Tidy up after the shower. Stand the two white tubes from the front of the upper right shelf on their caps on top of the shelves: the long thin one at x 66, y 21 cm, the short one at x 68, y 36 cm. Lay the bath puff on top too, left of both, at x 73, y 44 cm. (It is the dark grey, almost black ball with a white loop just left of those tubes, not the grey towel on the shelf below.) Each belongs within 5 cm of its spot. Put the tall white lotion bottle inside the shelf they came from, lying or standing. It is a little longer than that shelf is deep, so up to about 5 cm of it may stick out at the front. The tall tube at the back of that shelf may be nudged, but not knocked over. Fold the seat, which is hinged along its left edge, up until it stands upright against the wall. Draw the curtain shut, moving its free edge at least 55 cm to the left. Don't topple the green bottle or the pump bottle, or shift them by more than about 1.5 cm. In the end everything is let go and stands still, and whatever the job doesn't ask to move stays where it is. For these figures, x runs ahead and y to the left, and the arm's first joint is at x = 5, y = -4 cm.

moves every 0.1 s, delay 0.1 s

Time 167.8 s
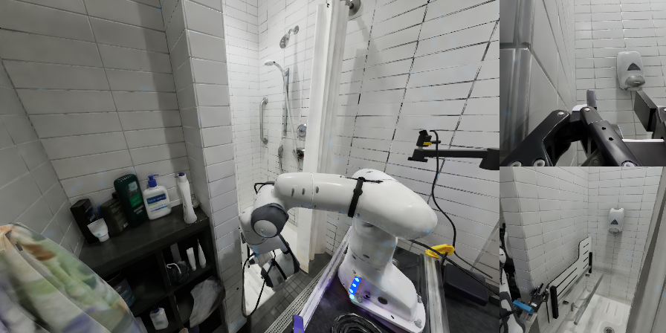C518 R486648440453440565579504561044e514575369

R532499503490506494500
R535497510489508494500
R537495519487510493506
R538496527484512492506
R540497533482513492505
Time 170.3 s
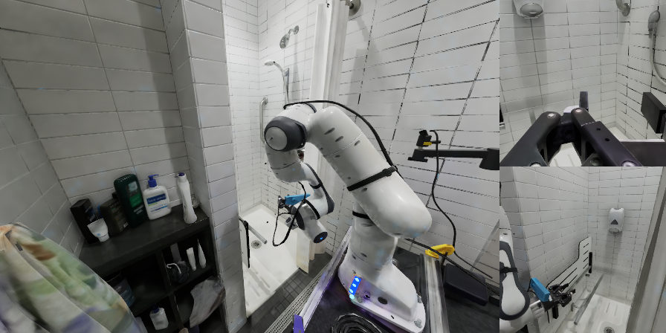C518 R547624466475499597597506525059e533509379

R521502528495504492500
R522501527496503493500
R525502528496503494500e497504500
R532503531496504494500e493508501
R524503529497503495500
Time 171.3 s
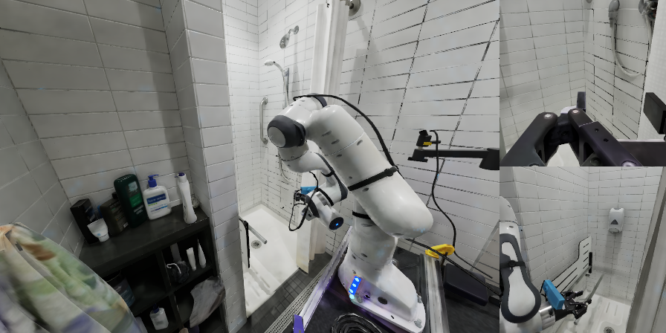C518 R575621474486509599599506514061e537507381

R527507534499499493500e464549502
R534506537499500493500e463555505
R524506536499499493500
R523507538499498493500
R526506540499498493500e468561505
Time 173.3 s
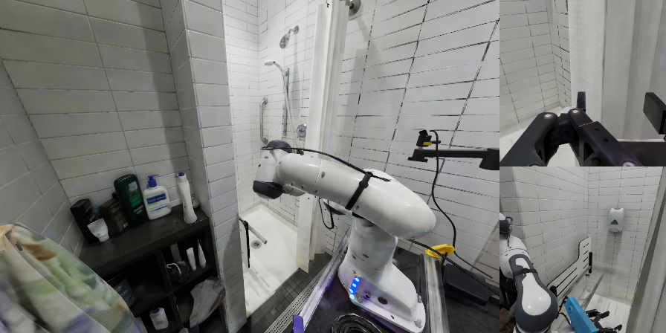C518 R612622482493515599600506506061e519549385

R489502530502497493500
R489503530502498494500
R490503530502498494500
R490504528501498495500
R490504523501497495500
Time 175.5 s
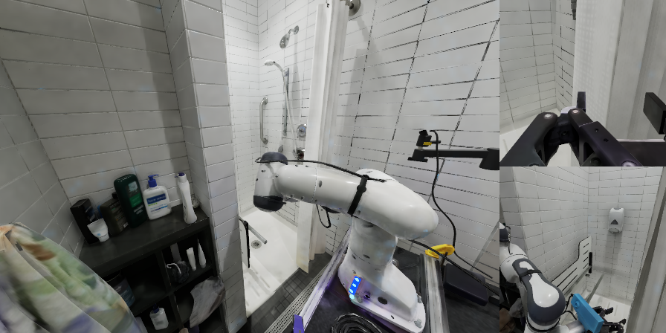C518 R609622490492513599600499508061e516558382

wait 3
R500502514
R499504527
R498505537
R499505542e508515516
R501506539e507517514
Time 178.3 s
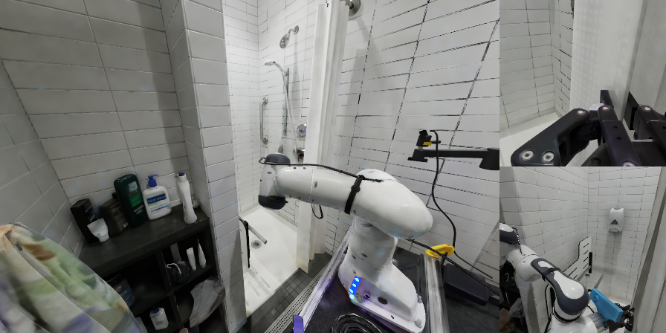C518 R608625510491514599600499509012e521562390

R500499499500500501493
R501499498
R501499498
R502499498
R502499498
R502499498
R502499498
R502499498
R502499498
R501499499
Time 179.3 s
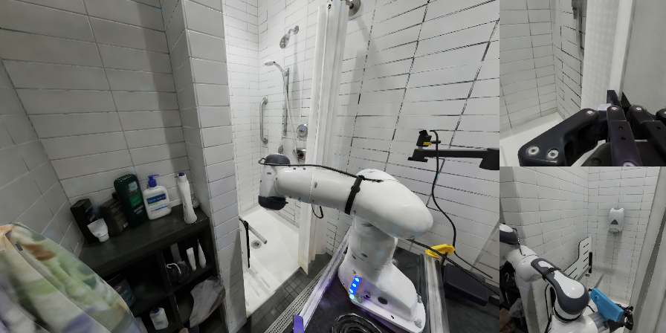C518 R607625510491514599600500509003e521563390

R501499499
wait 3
R489499492
R478500485
R466499476
R453500470
R448500468
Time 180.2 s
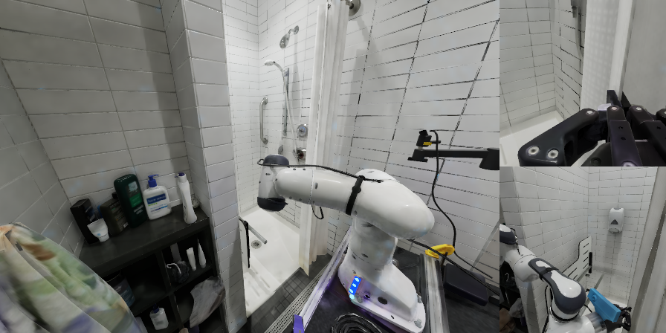C518 R606625506491515599600500509004e519562386

R445500465
R446499464
R447499464
R448499463
R448499463e491462449
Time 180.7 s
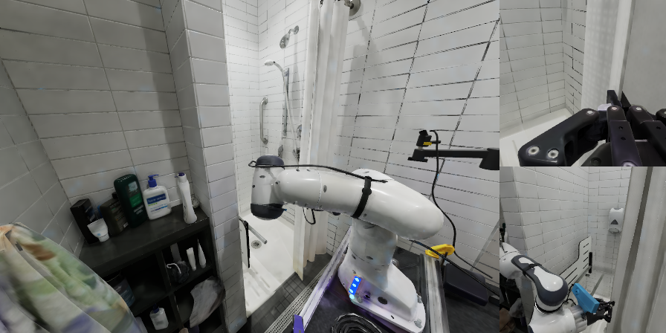C518 R591625496491515598600500509003e512558370

R448499463e494462449
R448499462
R448499462
R449499462
R450499462
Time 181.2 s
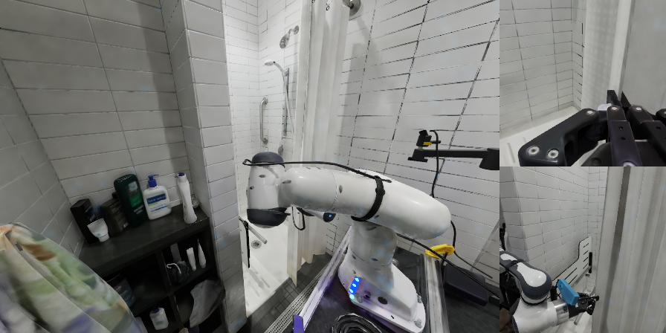C518 R575625485491514599600501509003e510550353

R450499461
R451499461e513451463
R451499461e515450465
R451499461
R452499461
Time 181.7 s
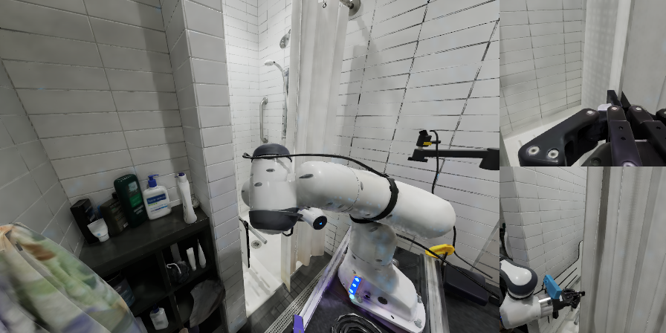C518 R560625474491513599600501509003e512541338

R452499461
R451499461
R452499461
R452499461e524459475
R453499461e525459479
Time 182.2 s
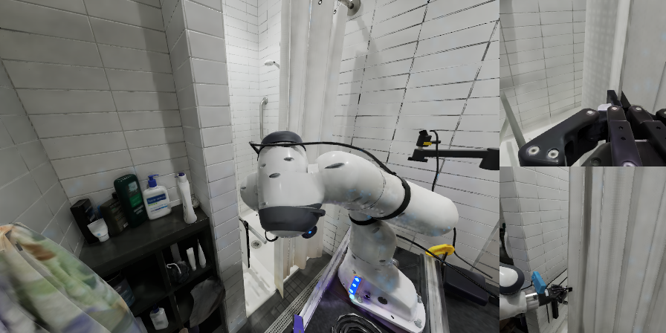C518 R545625463491512599600501509003e517532326

R454499461
R454499461
R453499461
R451499462
R450499462
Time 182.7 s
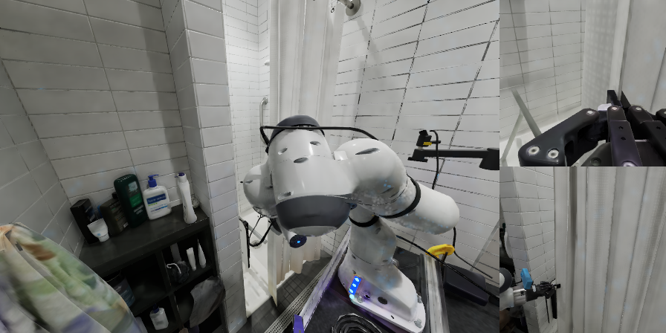C518 R531625452491512599600501509003e524524318

R450499462e521470493
R450499462e520471497
R450499462
R450499461
R450499461
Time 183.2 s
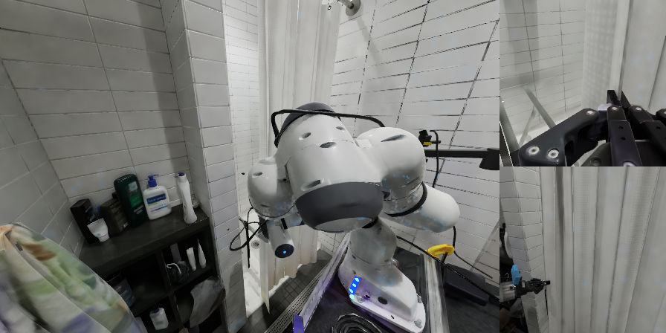C518 R516625441492512599600501508003e529518313

R450499460
R450499459
R453499460
R463499467e509485505
R468499470e507486506
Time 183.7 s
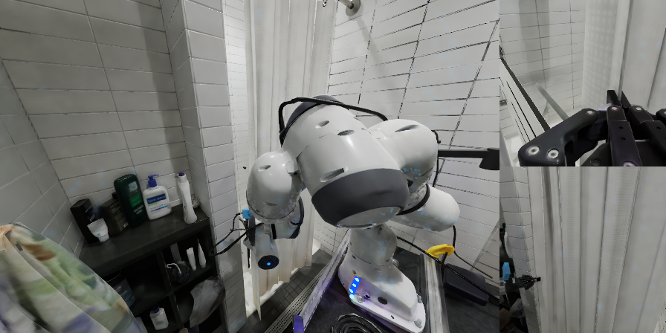C518 R502625431491512599600501509003e532515311

R473499474
R476499476
R477499477
R480499479
R482499480
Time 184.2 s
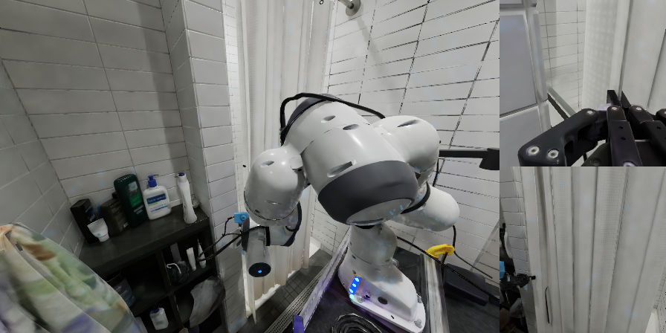C518 R494625425490512599600501509003e533514311

R484499481
R485499482
R485500482
R485500482
R487500483
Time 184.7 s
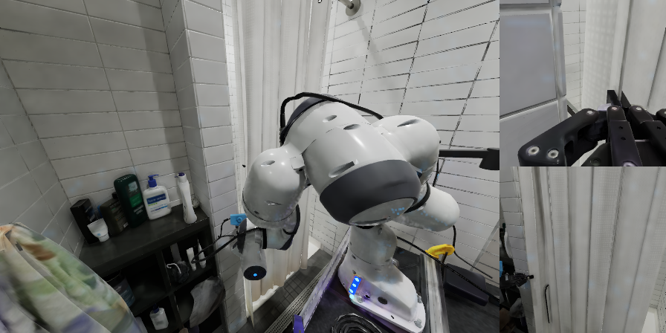C518 R491625423491512599600501509003e534514311

R490500485
R492500486
R494500487
R494500487
R494500487
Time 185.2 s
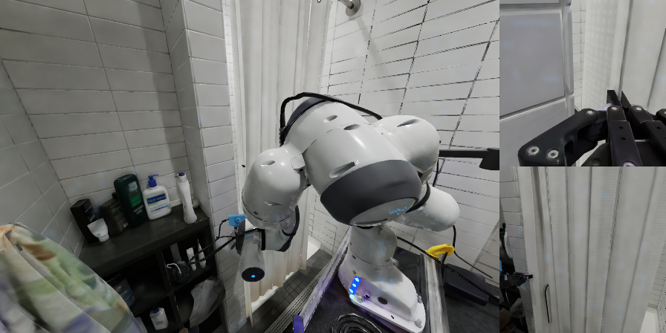C518 R489625422490512599600501509003e534514311

R494500489
R496500492
R499500497
hold
R501500503
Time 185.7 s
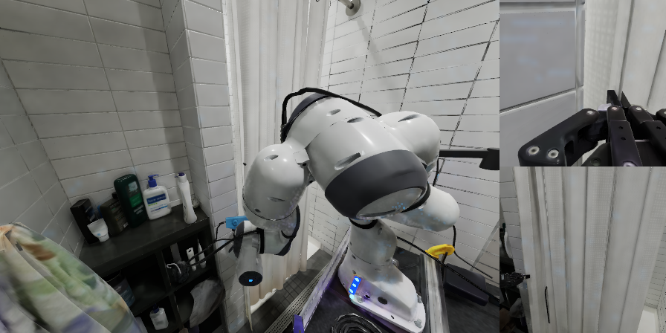C518 R488625418490513599600500510003e535512311

R502500503
R502500503
R502500502
R501500502
hold
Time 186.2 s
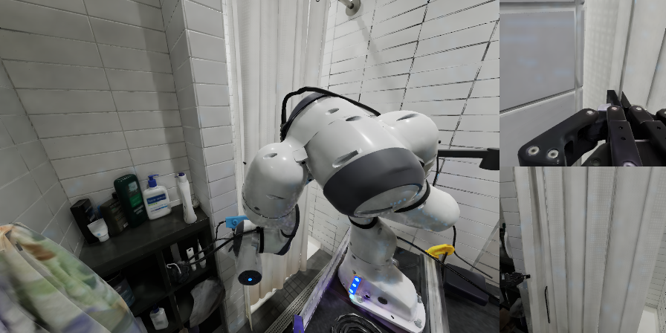C518 R488625419491514599600500509004e534512312

hold
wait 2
R500500500500500500522
R500500500500500500522
R500500500500500500520
R500500500500500501511
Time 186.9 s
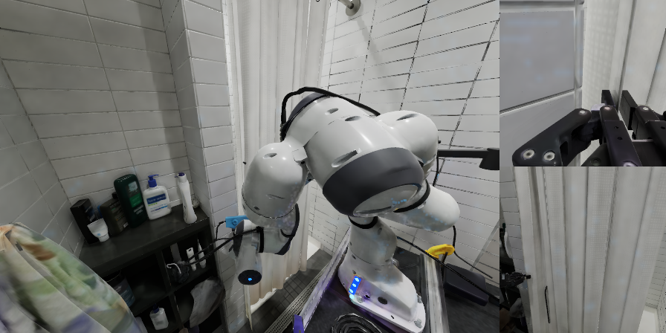C518 R488625419491514599600499509018e534512312

hold
hold
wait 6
R501500485
R502500470
R500501456
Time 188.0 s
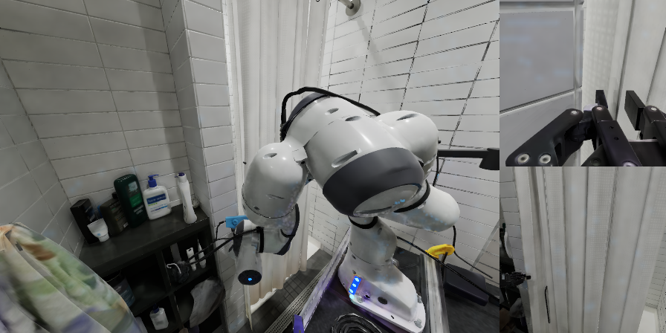C518 R488625418491514599600500509026e535512312

R498501447500498500500
R498500455
R491501460499497497507
R484504465498497496507
R477506466497496496505
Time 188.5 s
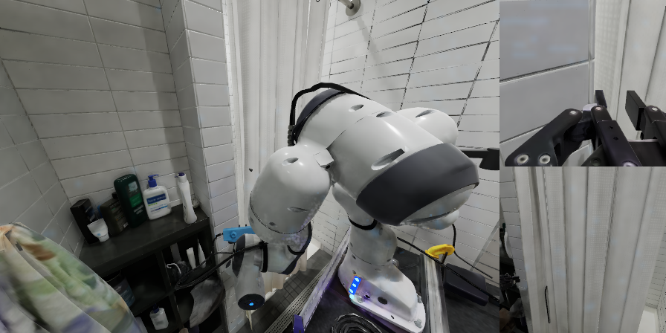C518 R485627403487515598599502513030e539511307

R470508466498496497507
R466510466498495497507
R464512466498494497505e493508499
R474510476500496497500e493508500
R472514481501495497506
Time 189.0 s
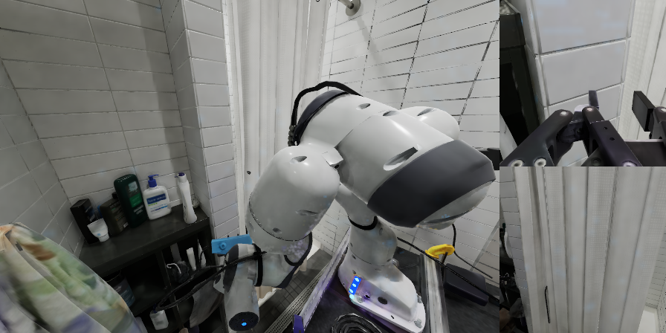C518 R474630390480520596598503520040e540512306

R469518485501494496506
R462523484501492496505
R468521488502493496500
R465526489502492497507
R462529489502491496507
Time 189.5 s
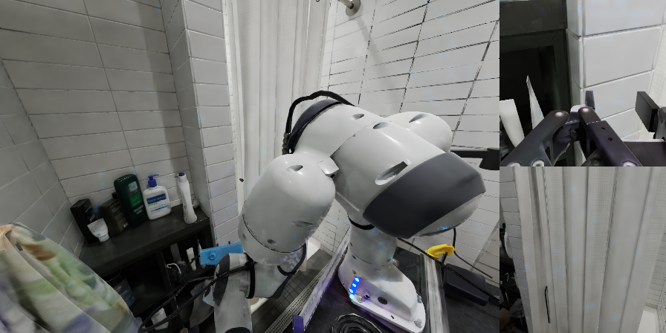C518 R464633383474521594596503526047e537515305

R457533487501489496505
R466529491501491497500
R465530491502491497507
R462532490502491497507
R459534488501490497505
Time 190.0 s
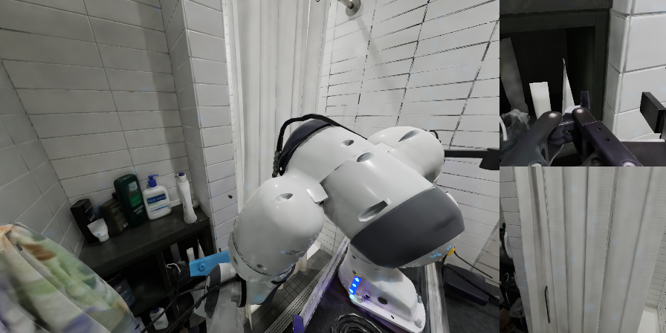C518 R453639379465520591594502535058e534523303

R466531490501491497500
R469529491501492497506
R473527492501493497506
R475526492501493498505
R478525493501494498500
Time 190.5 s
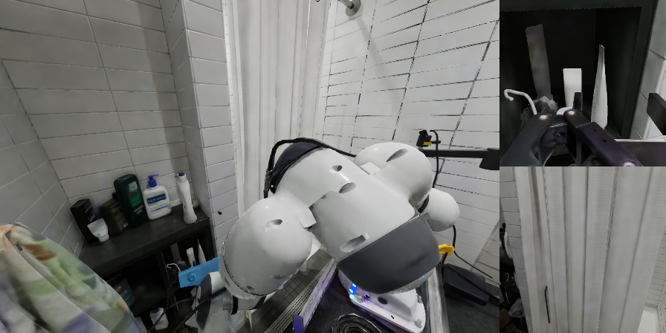C518 R442645376457520588590502543066e530530302

R482524494500495498500e488520505
R485523495500495497500e489518505
R487521496500496497500
R488520496500496498500
R489520496500496498500
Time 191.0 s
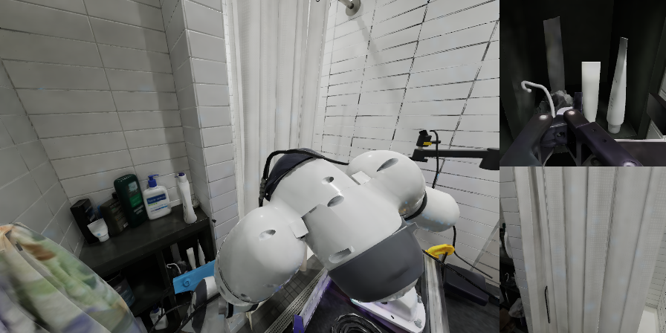C518 R436648374454520586588501547066e528534302

R489520495500496498500
R492519496500497498500
R494518497500497498500
R497517498500498498500
R498516498500498497500
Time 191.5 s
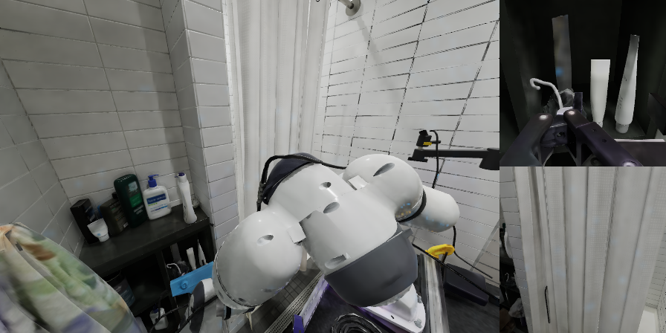C518 R434649373452519586587501549066e527536302

R498516499500498498500
R498516499499498498500
R499514499
R499510500
R499505500
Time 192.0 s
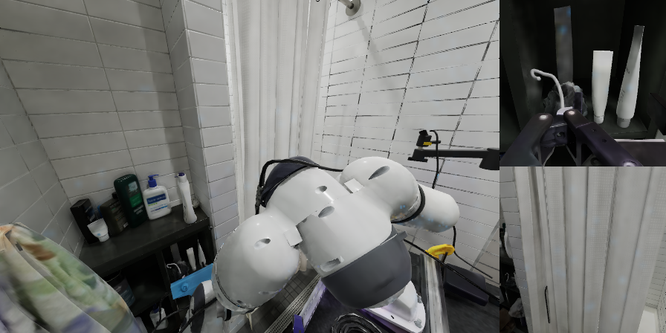C518 R434652373451520585587500550066e527538303

hold
hold
R500498499
R501498499
R501498500
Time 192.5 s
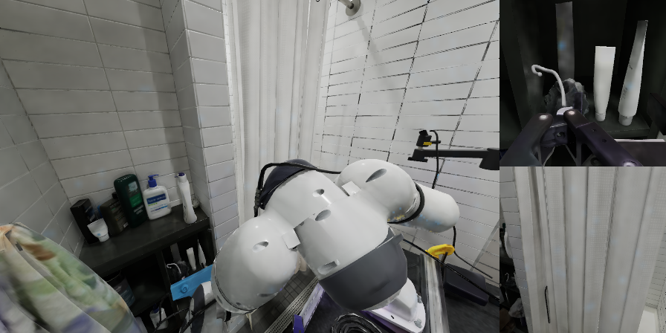C518 R433654373451521584586500550066e526539303

R501498500
R501498500
R501498500
R501498500
R501498500
R493487511500500499490
R485475522500500499490
R478469532500501499485
R476468538500501499493
R482477529500501498495
R483486525
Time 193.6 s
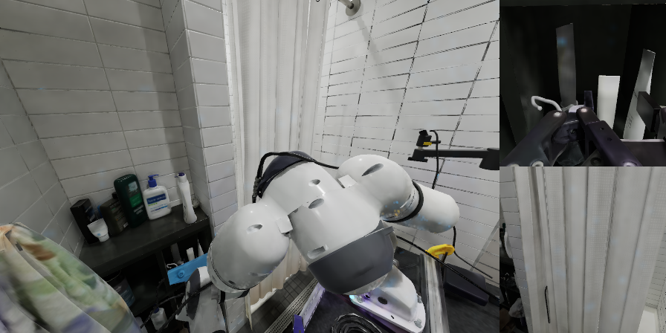C518 R427646382450519585586502550049e525536306

R484494522500500497500
R482498523500499497500
R481500526501499497500
R481503526501499497500
R482507524502499497500
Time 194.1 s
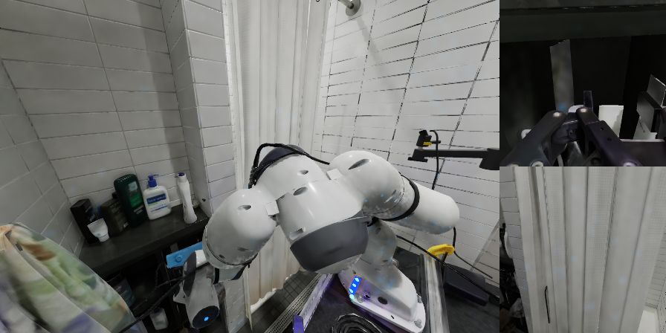C518 R423643391451521585587502550049e522535312

R486512515502499497500
R489515508503499498500
R492518502503498498500
R493521499502498498500
R494523498
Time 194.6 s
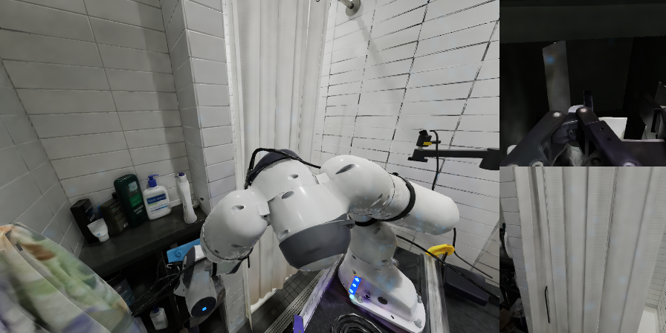C518 R420645397451521585587501549049e519539315

R494523499
R495522499
R495518500
R496516500
R496515500
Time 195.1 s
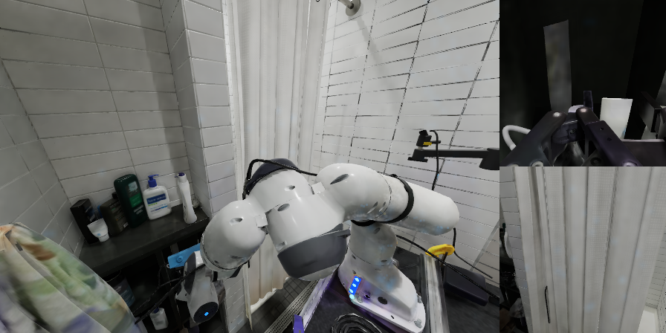C518 R420651396450521584586500551049e518543315

R496515500
R496516500
R497516500
R497513500
R498511501
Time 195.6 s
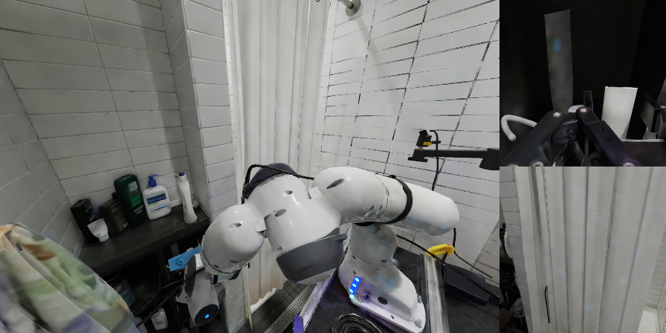C518 R419654396450521584586499551049e517546316

R498508501
R498507501
R498506500501502501460
R498506500501502501460
R499505500501501500460e498505504
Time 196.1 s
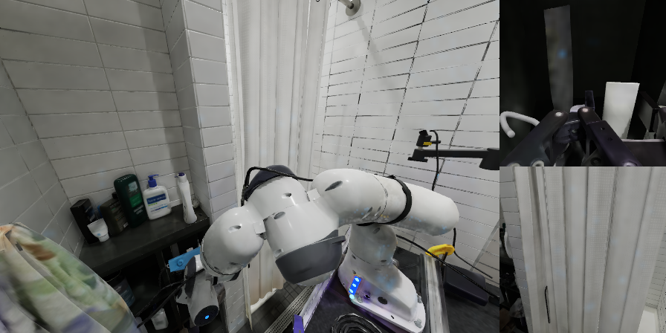C518 R419656396450521584586500551042e517547316

R499503501502501500463e498503504
R500501501501501499472
R500501500501500499478
R500501500500500498478
R501501499500500498478
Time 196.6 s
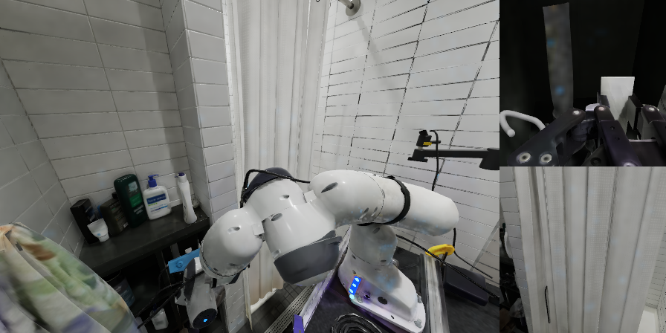C518 R419656396451520585587501550023e516548317

hold
hold
hold
hold
hold
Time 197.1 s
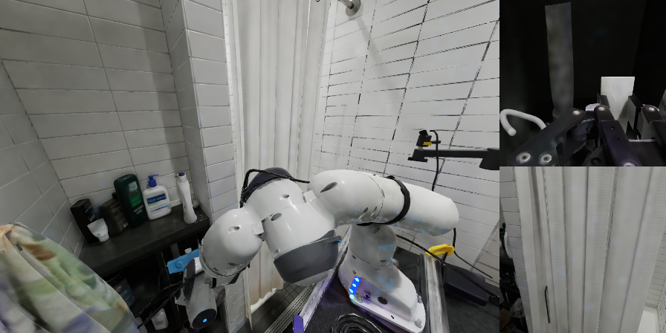C518 R419656396451520585587499550023e516548317

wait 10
R505494494
R508487488
R514485476
R520484465
R520483465
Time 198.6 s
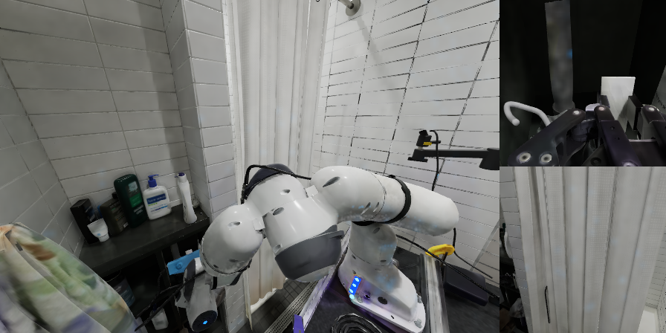C518 R421656393452523584587500550023e517545316

R521476464503500502490
R520470466504500502490
R517466472504501503490
R509446479504502503490
R502428486504502503490
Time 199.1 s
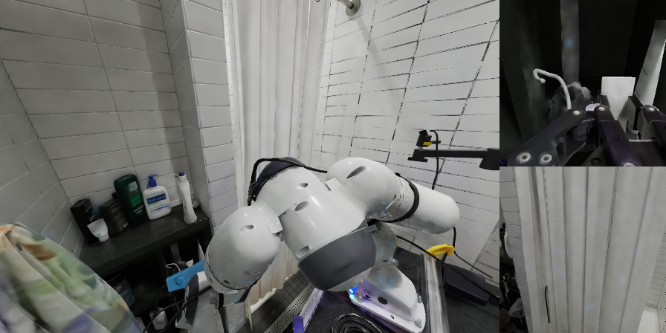C518 R428654377450524583586499551022e523538309

R495413493504503502490
R496427501503503502490
R496425504503503502490e520450510
R496423504503503501490
R493416503503503501490
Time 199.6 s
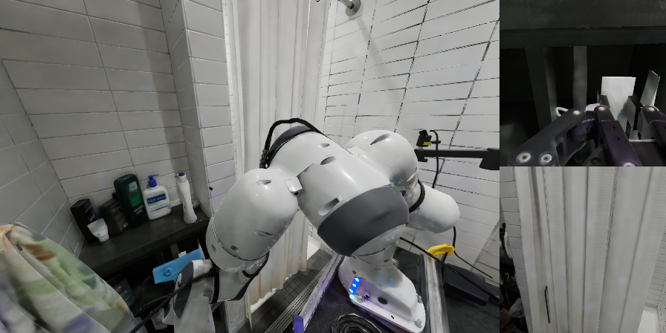C518 R425633371451523584587500550022e529523309

R491409501503503501490
R496429503503502502490
R497429503503503502490
R498429502503503501490
R495420500504503501490
